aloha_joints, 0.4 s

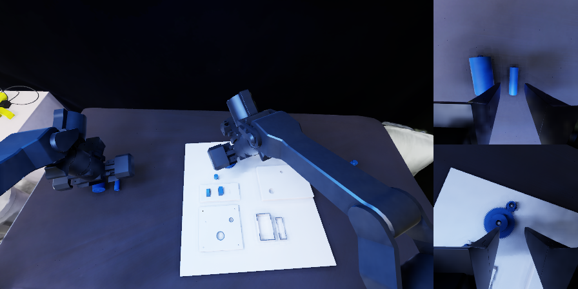R joints 25 127 105 -44 0 1, 475 -30 66, 37 16 -92, 41 -91 0, 35. L joints 13 113 83 -50 0 0, 394 343 47, 17 4 -98, 23 -97 0, 33. Camera 186 22 548, 55 2 -84, 1 -100 -1
[0.230, 1.967, 1.446, -0.875, -0.003, 0.004, 0.39, 0.436, 2.208, 1.828, -0.775, 0.004, 0.016, 0.41]

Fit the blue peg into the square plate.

[0.230, 1.967, 1.446, -0.875, -0.003, 0.004, 0.38, 0.167, 2.131, 1.719, -0.742, 0.003, 0.015, 0.40]
